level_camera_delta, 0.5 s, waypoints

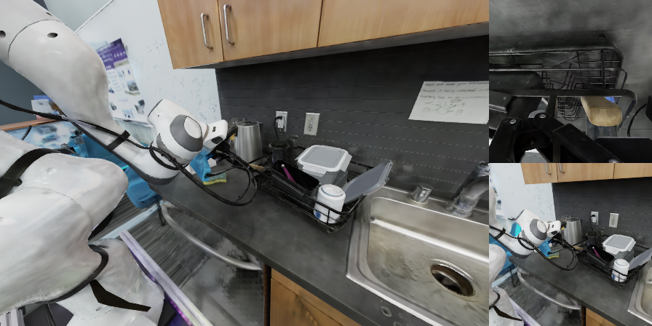R -17 301 538, 61 72 32, -52 6 85, 89. Camera 445, -3 47 88, 100 7 0

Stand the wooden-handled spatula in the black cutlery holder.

R502497500500500498500
